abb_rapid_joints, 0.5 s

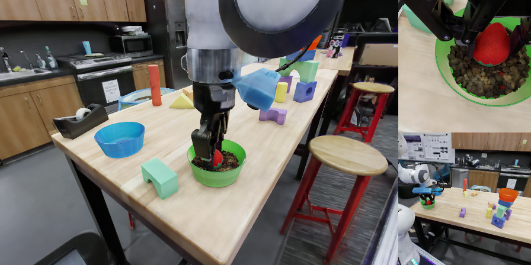R joints 8 -8 19 -151 3 145 0, 382 192 35, 1 0 -100, 40 -91 0, 45. Camera 156 430 276, 65 -58 -48, -67 -74 -2
MoveAbsJ [7.9,-7.6,19.2,-150.7,3.2,145.0,0.3], vmax, fine, tool0;
g_MoveTo 44.8;

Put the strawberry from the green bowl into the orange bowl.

MoveAbsJ [6.8,-18.4,14.7,-148.9,5.7,132.4,-5.6], vmax, fine, tool0;
g_MoveTo 4.4;
